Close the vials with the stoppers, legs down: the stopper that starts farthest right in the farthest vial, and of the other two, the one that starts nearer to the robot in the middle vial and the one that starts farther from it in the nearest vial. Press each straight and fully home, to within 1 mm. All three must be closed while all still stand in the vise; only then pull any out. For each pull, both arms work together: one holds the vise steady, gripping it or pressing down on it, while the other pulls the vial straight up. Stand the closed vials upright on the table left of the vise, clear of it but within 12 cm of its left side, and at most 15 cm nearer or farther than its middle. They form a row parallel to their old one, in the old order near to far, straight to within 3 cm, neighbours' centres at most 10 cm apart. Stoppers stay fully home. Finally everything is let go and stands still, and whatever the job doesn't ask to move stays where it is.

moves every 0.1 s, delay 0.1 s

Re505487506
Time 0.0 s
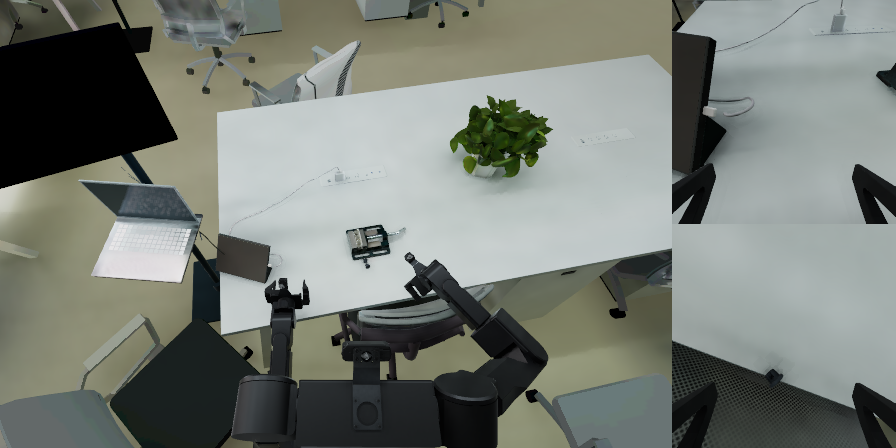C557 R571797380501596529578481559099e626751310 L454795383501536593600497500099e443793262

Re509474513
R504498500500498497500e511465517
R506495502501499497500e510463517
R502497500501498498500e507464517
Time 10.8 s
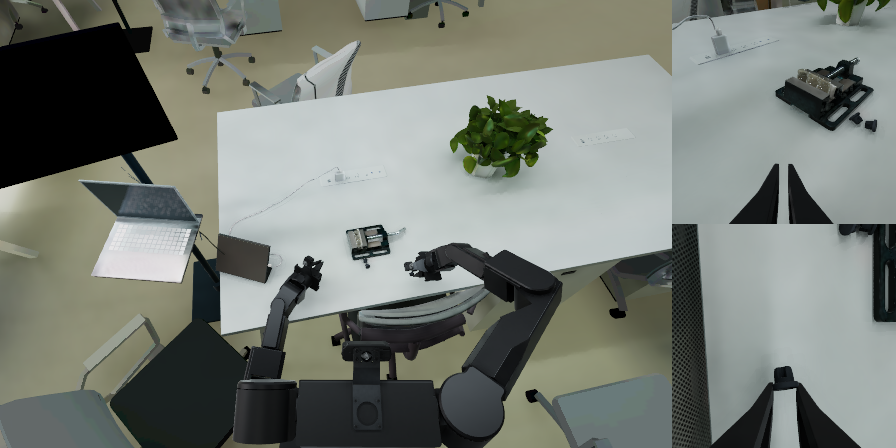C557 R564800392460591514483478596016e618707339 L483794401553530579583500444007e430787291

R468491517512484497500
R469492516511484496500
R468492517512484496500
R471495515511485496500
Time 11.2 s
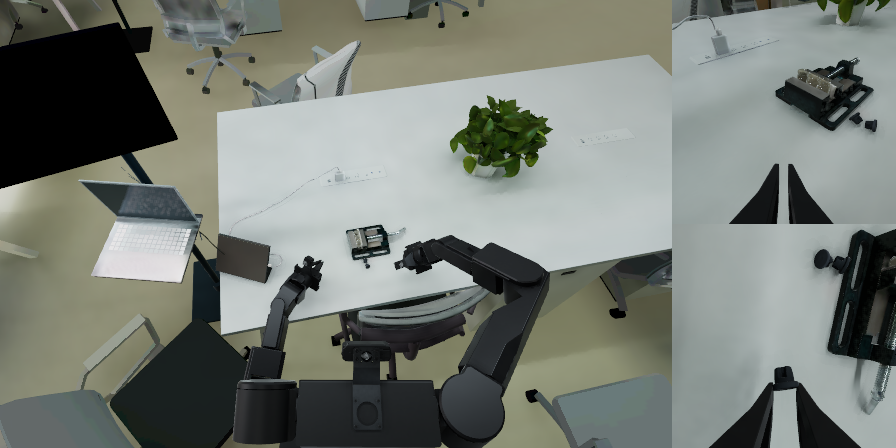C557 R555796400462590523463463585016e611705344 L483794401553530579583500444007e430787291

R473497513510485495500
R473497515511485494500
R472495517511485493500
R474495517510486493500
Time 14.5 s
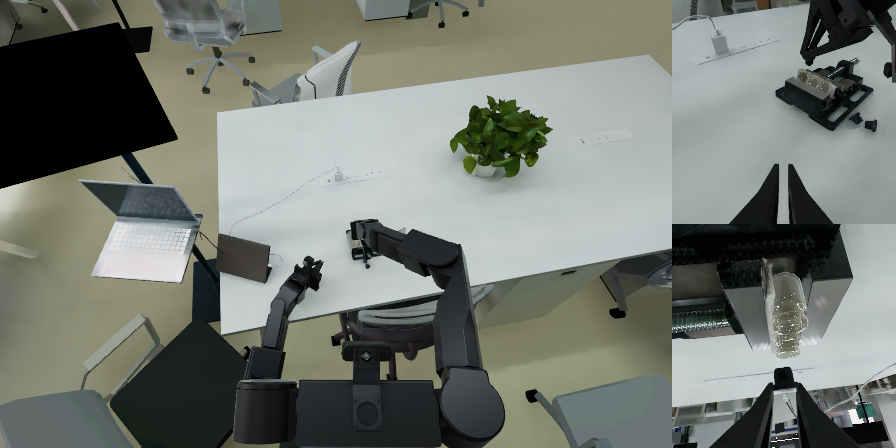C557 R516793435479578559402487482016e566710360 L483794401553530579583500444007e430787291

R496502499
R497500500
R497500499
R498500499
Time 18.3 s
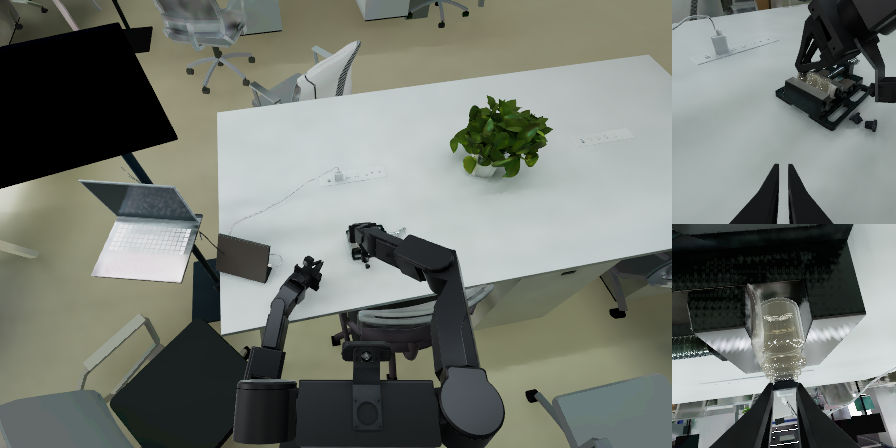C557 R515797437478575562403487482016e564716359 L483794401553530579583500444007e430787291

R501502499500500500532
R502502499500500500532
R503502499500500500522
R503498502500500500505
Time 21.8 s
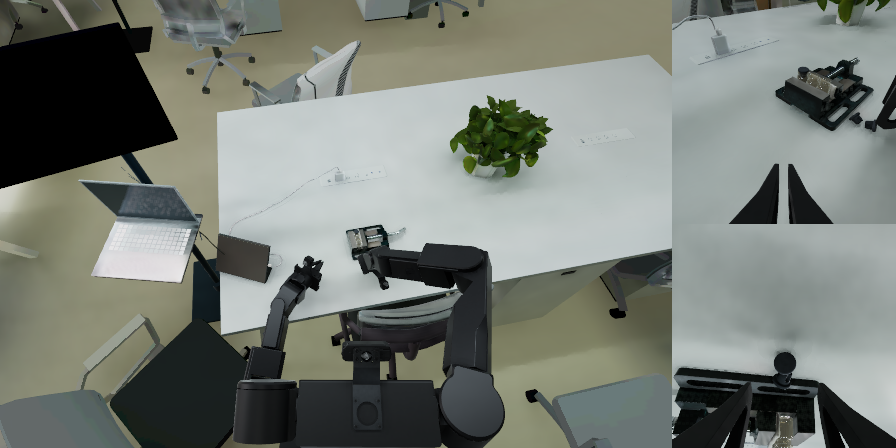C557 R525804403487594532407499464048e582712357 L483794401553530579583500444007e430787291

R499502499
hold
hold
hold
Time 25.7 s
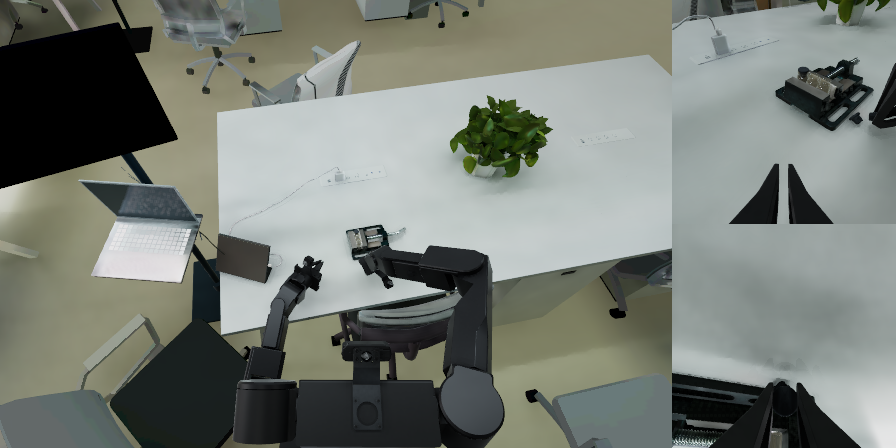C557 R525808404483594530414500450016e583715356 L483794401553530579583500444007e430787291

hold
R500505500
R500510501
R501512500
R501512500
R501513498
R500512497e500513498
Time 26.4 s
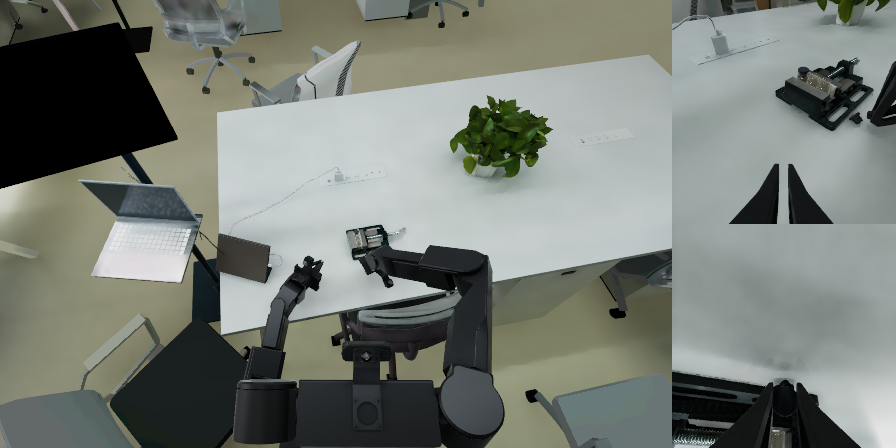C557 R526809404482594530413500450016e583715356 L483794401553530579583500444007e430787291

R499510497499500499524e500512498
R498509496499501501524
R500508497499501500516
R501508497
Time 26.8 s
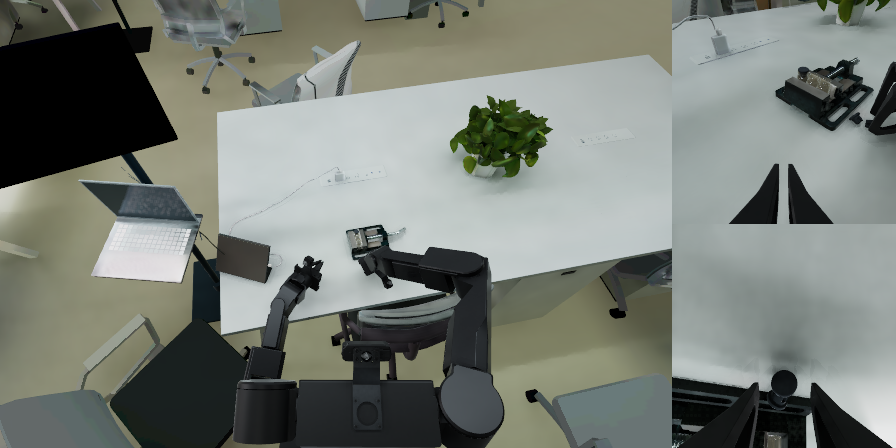C557 R525810404482594530414499449038e584717356 L483794401553530579583500444007e430787291

R501507498
R501504499
hold
R500495501
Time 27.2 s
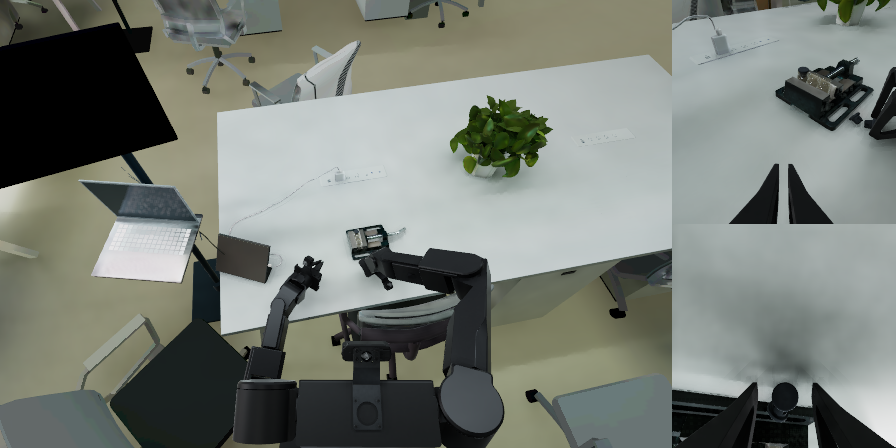C557 R525811403482594529413499450039e584718355 L483794401553530579583500444007e430787291

R499489500
R498485500
R497482500
R498483502
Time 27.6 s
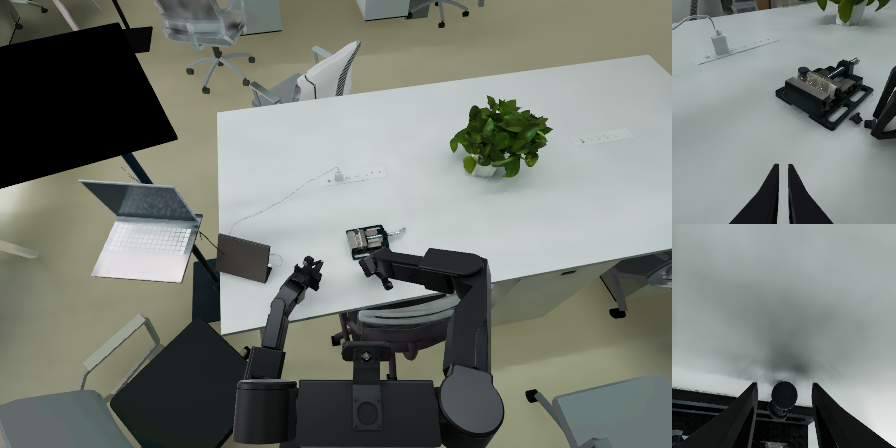C557 R525810403483594529413500451039e584718356 L483794401553530579583500444007e430787291

R500488503
R500493501
R500494500
R500494500
R500494500
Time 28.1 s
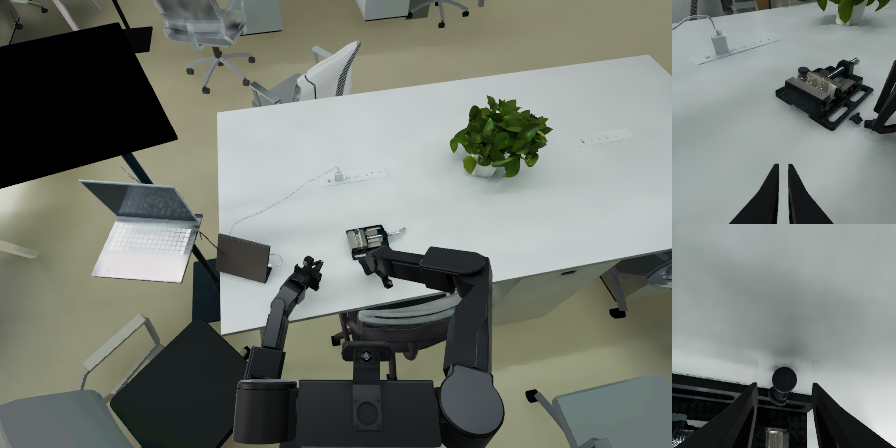C557 R525808403483594529413500451039e584716356 L483794401553530579583500444007e430787291

R500495502
R500496502
hold
hold
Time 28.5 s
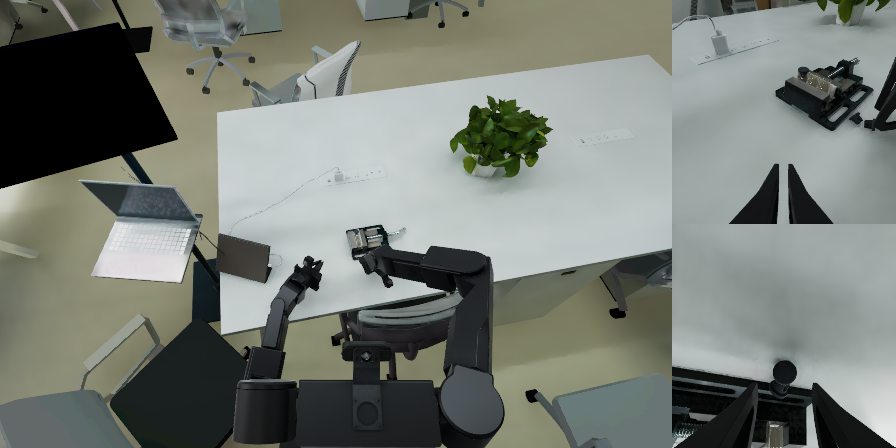C557 R525807404483594530413500450039e585716356 L483794401553530579583500444007e430787291

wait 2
R500504500500504500505
R500508499500507500505
R496509498500505500500
R495512495499504500500
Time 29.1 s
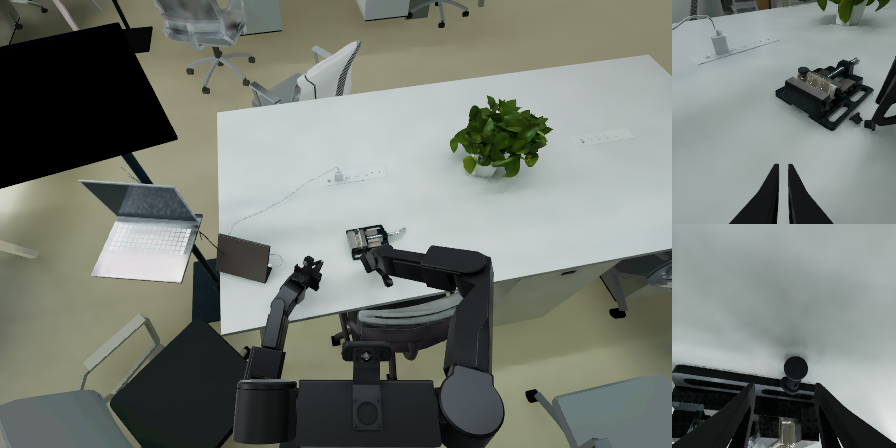C557 R527806405485594532410501456043e585716356 L483794401553530579583500444007e430787291

R493515493498505501500
R491515493498505501500
R493514495499503501500
R495513497
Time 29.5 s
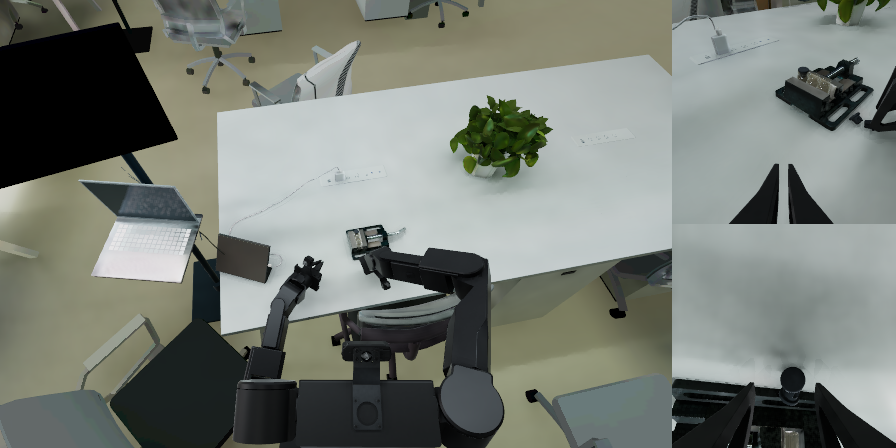C557 R526809404487594532407500462043e584718355 L483794401553530579583500444007e430787291

R497512497
R497509498
R496508498
R495507497
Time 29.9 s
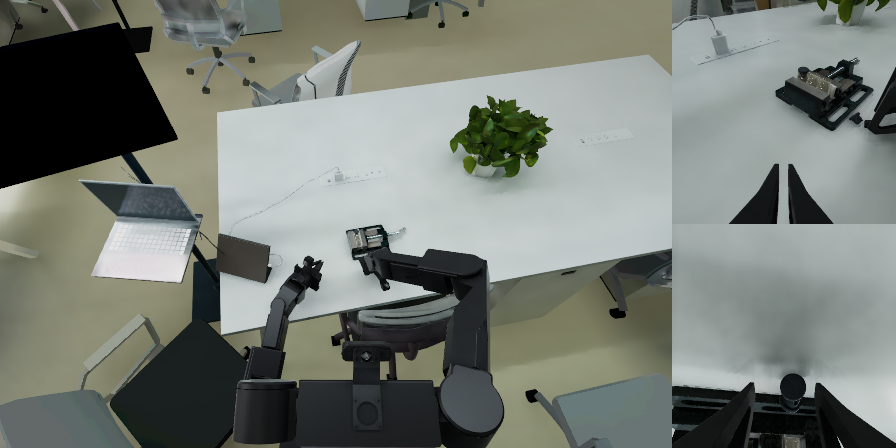C557 R527810404487594533407500463043e584719355 L483794401553530579583500444007e430787291

R495507497
R495507497
R497506497
R499503499
hold
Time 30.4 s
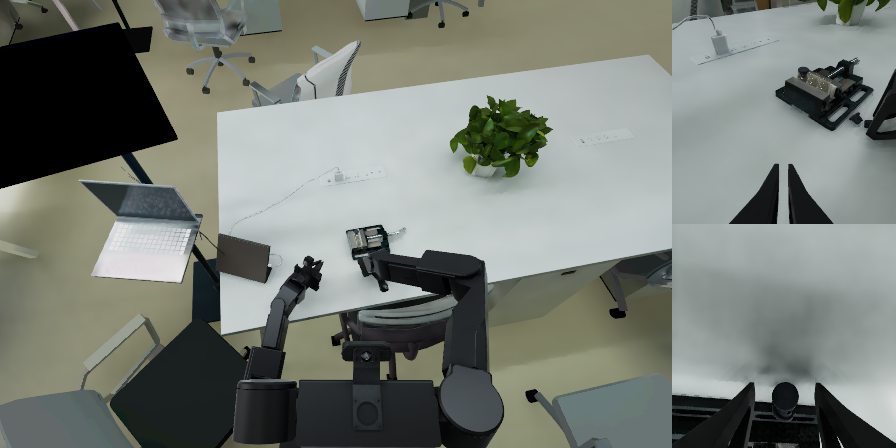C557 R525811404487594532407499463043e583720355 L483794401553530579583500444007e430787291

hold
hold
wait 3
R500501500500500500469
R500500500500500500469
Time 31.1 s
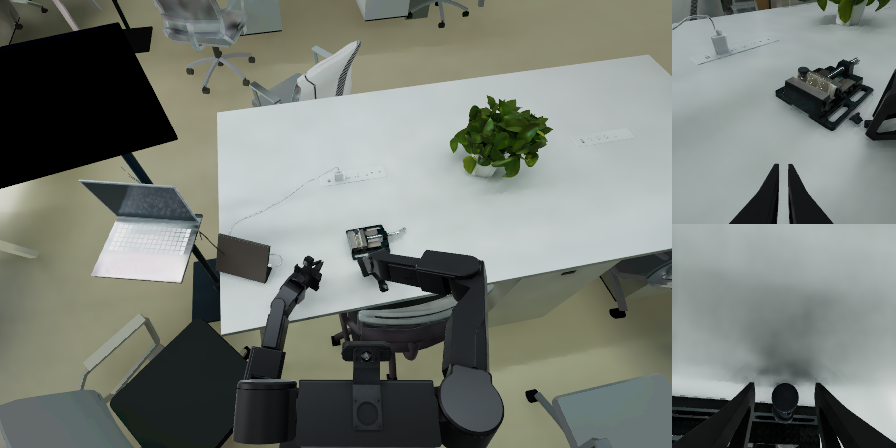C557 R525812404487594532407499463037e582721355 L483794401553530579583500444007e430787291

R500500500500500500481
hold
hold
hold
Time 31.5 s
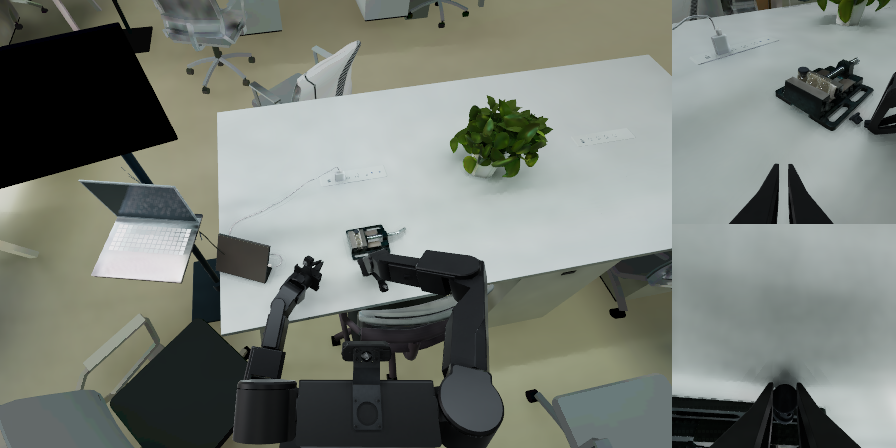C557 R525812404487594532407499463016e582721355 L483794401553530579583500444007e430787291

R500496500500500500506
R500492500
R500487501
R500484500
R499484502
R501487504
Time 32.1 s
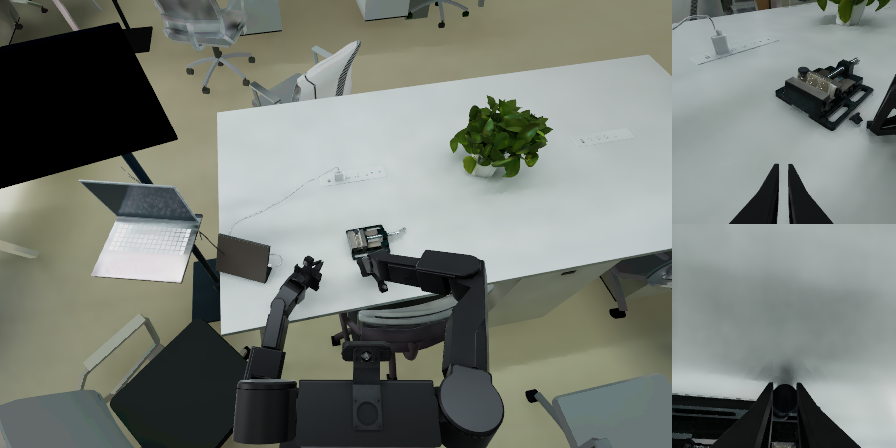C557 R524810403487594531407499463016e583720355 L483794401553530579583500444007e430787291

R504493503
R504494502
R504494502
R504494502
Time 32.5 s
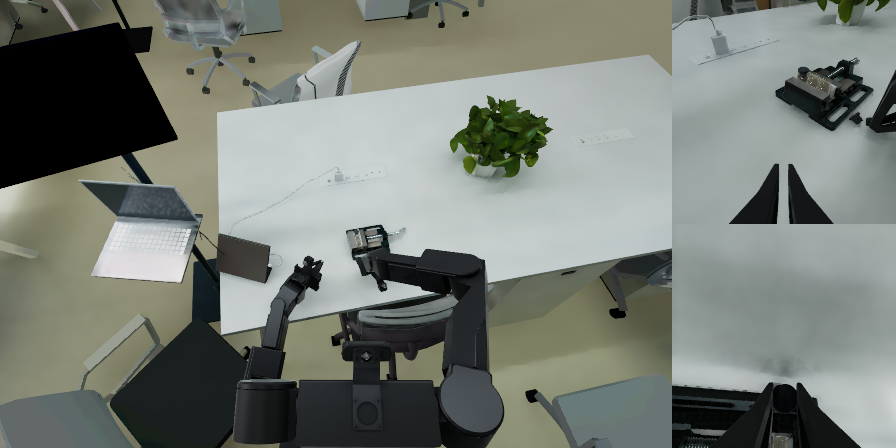C557 R524809403486594531407499463016e583719356 L483794401553530579583500444007e430787291

R504494503
R502496502
hold
hold
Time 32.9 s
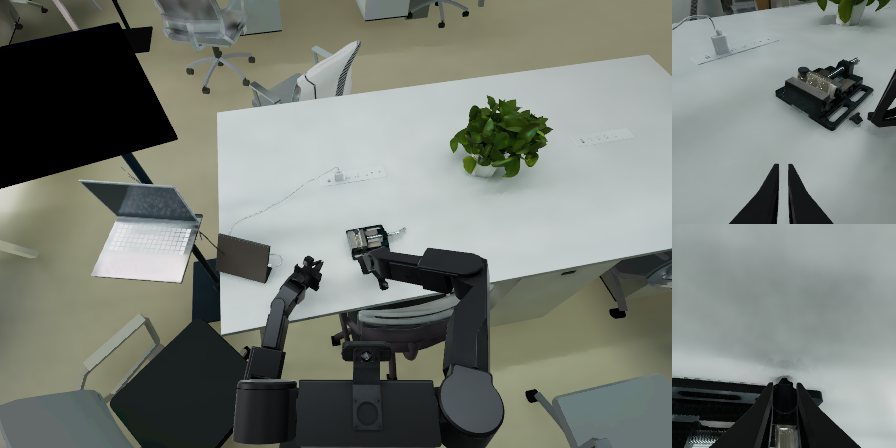C557 R525808404487594532407499463016e584718356 L483794401553530579583500444007e430787291

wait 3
R501505501
R501510500
R502512500
R502513500
R501513499
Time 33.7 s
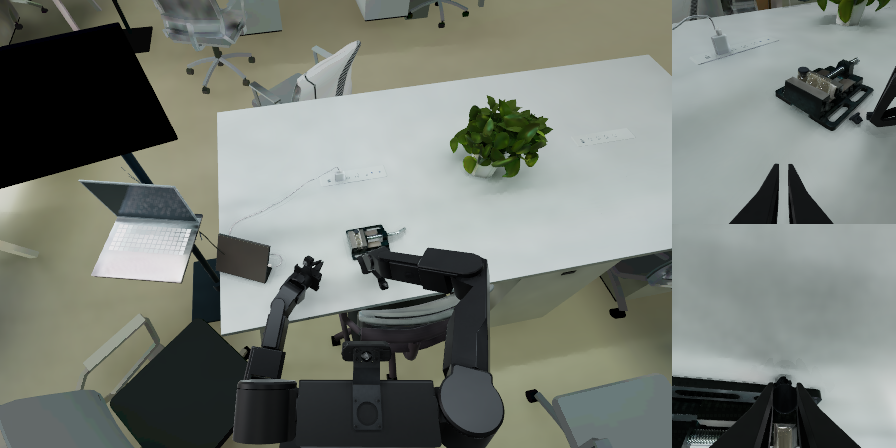C557 R525808404486593533407499463016e584718356 L483794401553530579583500444007e430787291

R501512497
R500509497499500499524
R499509497499500499524
R499509497499500499516
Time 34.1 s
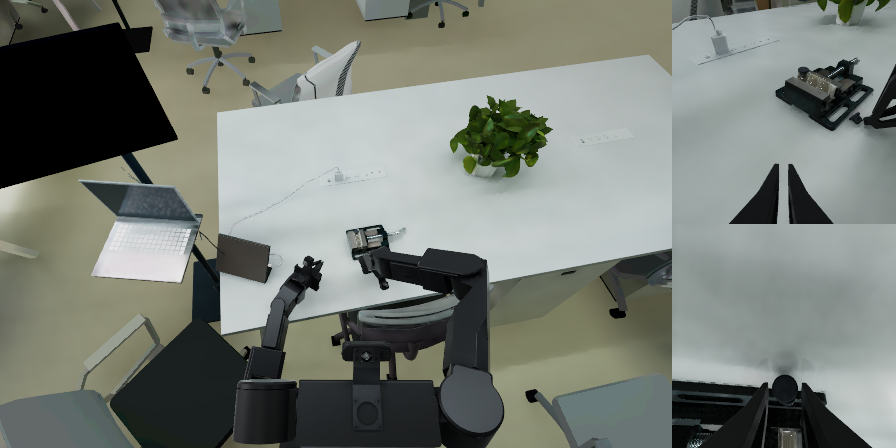C557 R525809405486594533407499463031e583719355 L483794401553530579583500444007e430787291

R499508497
R498507496
R499505498
R500503499
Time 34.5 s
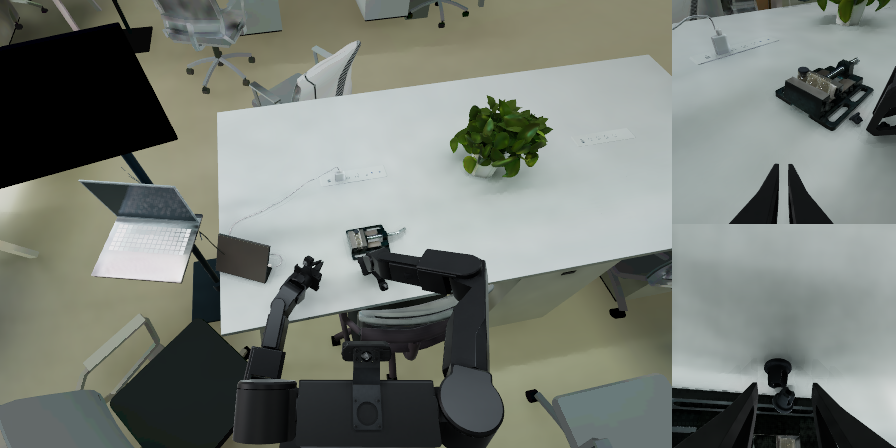C557 R525810404486594532407499463039e583720355 L483794401553530579583500444007e430787291

R501496500
R501490499
R500485500
R498482500
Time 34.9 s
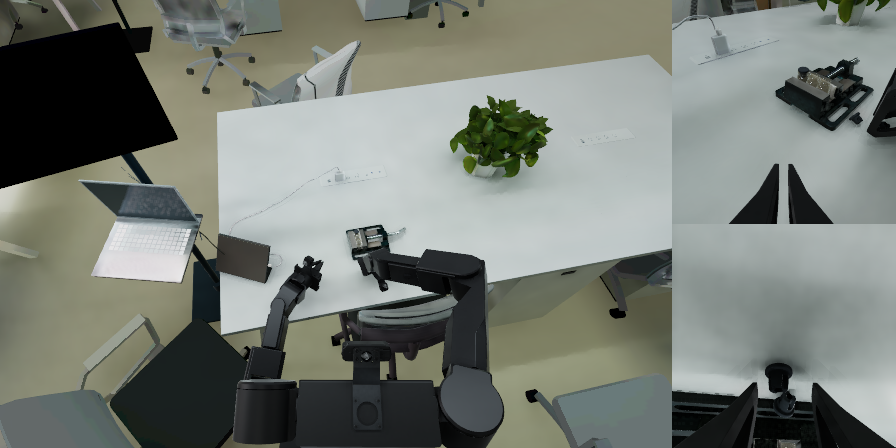C557 R525811403487594531407500464039e583720356 L483794401553530579583500444007e430787291

R500482504
R502487504
R503491503
R502492502
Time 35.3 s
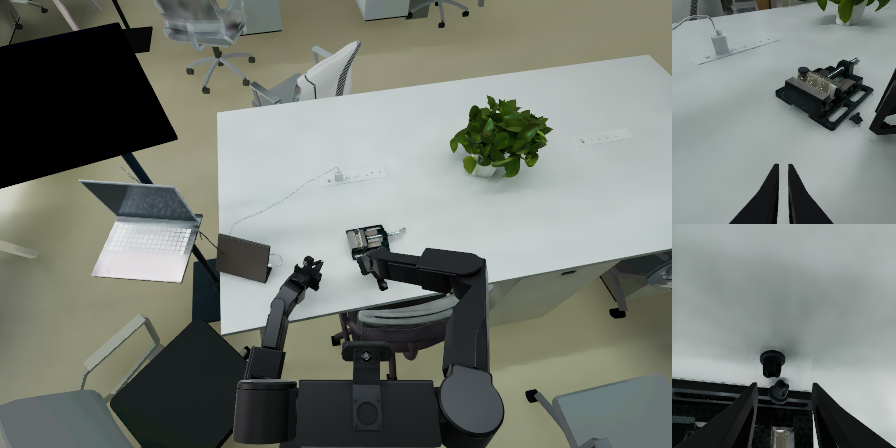C557 R524808403487594531407500463039e583718356 L483794401553530579583500444007e430787291

R502492502
R501492502
R502493503
R501496502
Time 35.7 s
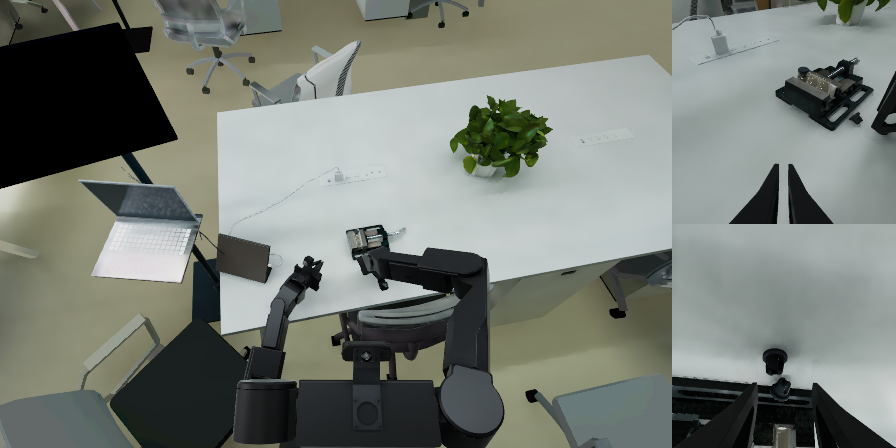C557 R525807403487594531407500463039e583718356 L483794401553530579583500444007e430787291

hold
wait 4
R502502499503500501493
R505505497505500502493
R506508492504500502500
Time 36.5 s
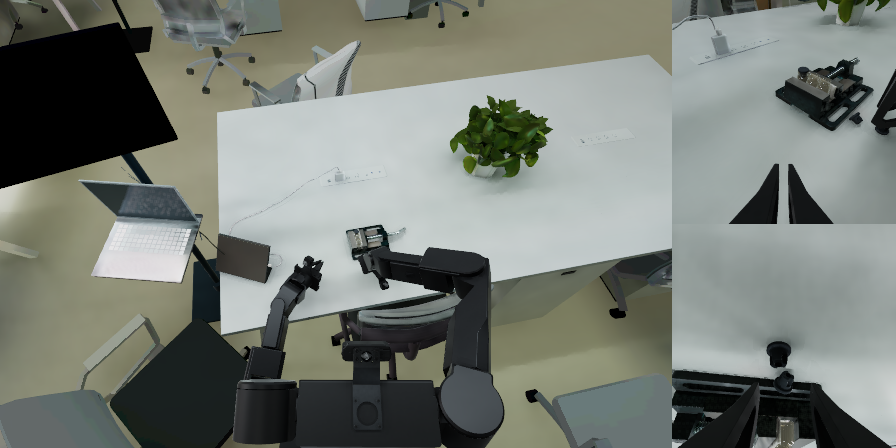C557 R526806404486593535407500463034e585717355 L483794401553530579583500444007e430787291

R504509492
R499513490
R498513492
R500514494
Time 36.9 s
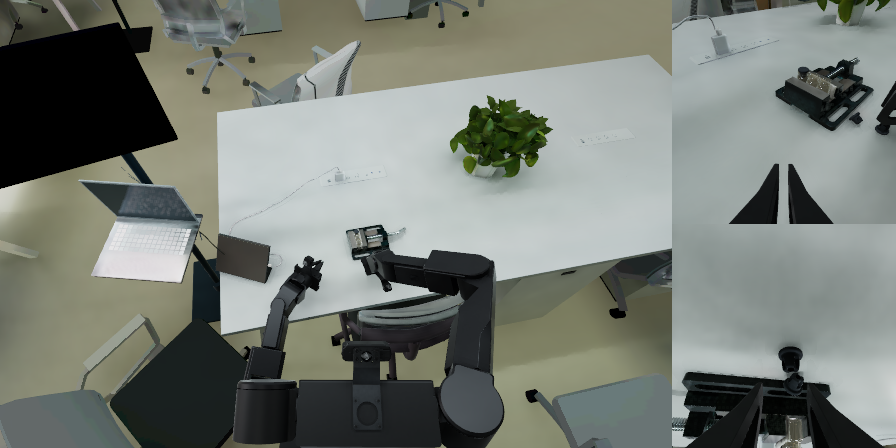C557 R528806404485591538407500464032e587718354 L483794401553530579583500444007e430787291

R500515494
R501514496
R500511496
R501509498
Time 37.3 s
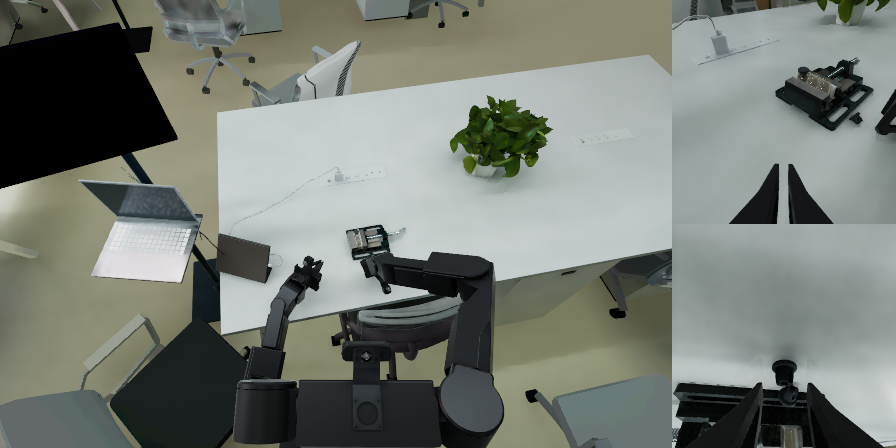C557 R527809402484591537407499463032e587720354 L483794401553530579583500444007e430787291

R501508498
R501508498
R501508498
R501507498
R500504500
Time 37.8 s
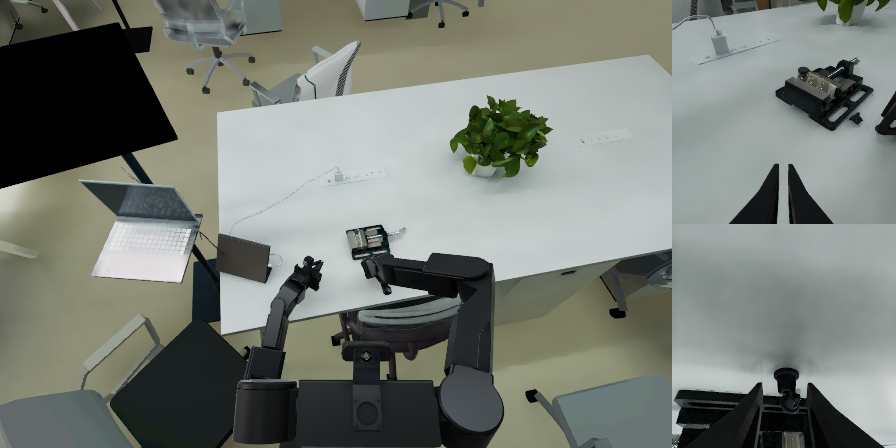C557 R528810402485592537407500463032e587720354 L483794401553530579583500444007e430787291

hold
hold
R497501498
R497501499
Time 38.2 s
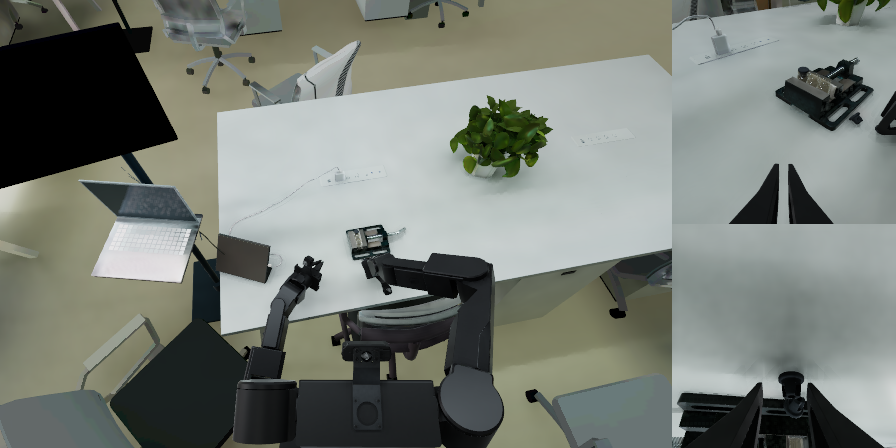C557 R528811402486592537407500464032e587721354 L483794401553530579583500444007e430787291

R498500499
hold
hold
hold
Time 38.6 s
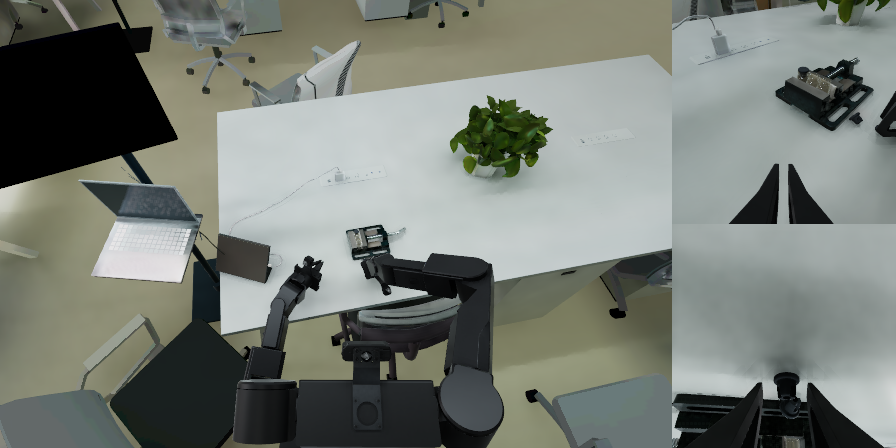C557 R528811402485592537407500463032e587721354 L483794401553530579583500444007e430787291

R500500500501500500477
R500500500501500501477
R500500498500499501489
R502501498
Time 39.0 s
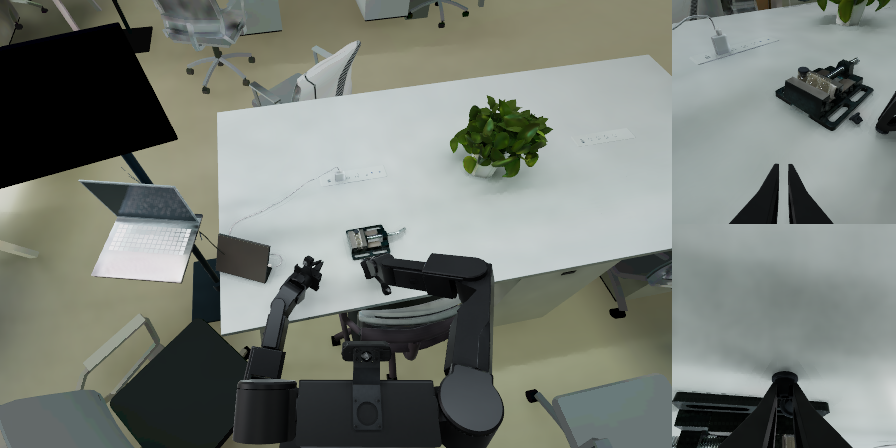C557 R527811402485591538407500463011e587721354 L483794401553530579583500444007e430787291

R501500500
hold
R502496500
R502492500
R501486499
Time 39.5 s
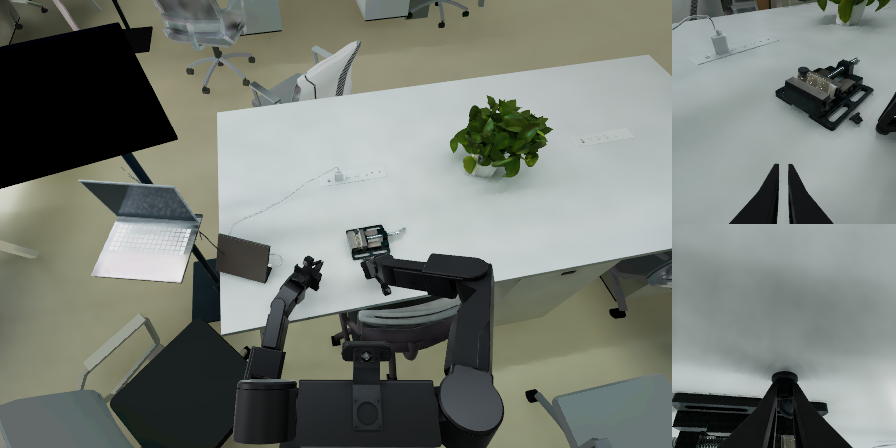C557 R527811402484591538407500463011e587721354 L483794401553530579583500444007e430787291

R501482498
R500482502
R499486505
R499490505
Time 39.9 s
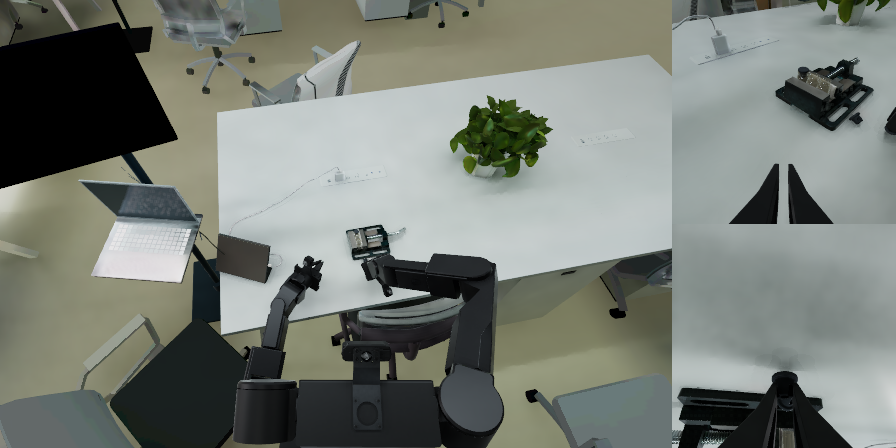C557 R528808400485592537407500462011e589720354 L483794401553530579583500444007e430787291

R499491505
R499491505
R499492505
R500495503
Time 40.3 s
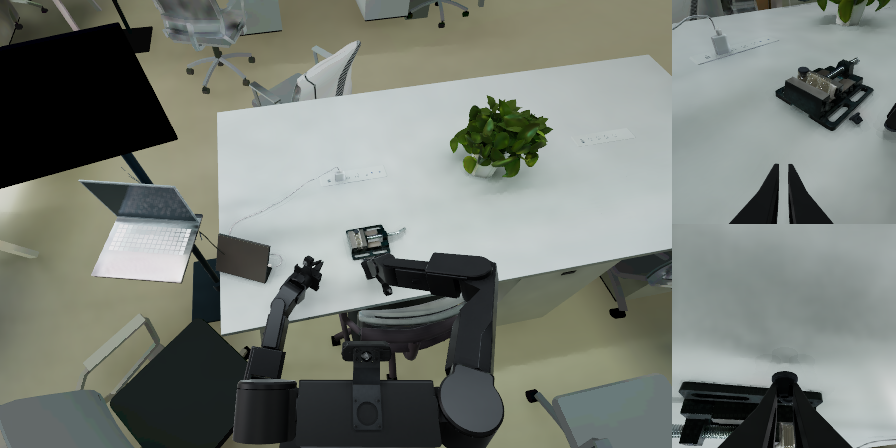C557 R527807401484591538407500462011e589719354 L483794401553530579583500444007e430787291

hold
hold
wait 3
R500497500497505505500
R499494500494510510500
